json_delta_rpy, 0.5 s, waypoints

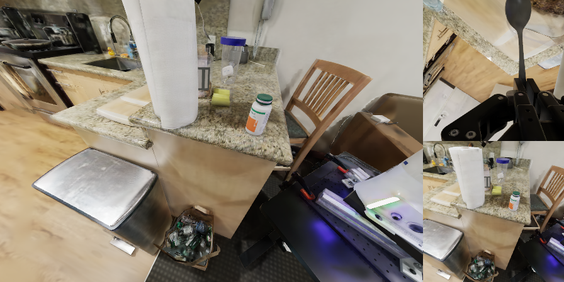R 624 346 291, 46 50 -74, -89 23 -40, 10. Camera 99 574 239, 64 -38 -67, -47 -88 6

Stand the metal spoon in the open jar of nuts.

{"arm": {"position": {"x": 29.7, "y": 20.4, "z": -47.6}, "rotation": {"roll": 25.2, "pitch": 16.6, "yaw": -10.6}, "grip": 0.00}}
